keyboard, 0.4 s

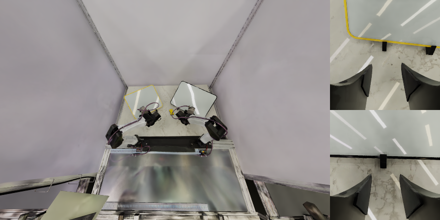R 232 902 438, 49 56 67, 83 -6 -56, 51. L -207 831 403, -49 55 68, 79 -6 61, 55. Camera 949, -2 86 50, 100 2 0

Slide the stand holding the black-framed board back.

R> a11 r52 s8 i1 j1 z4
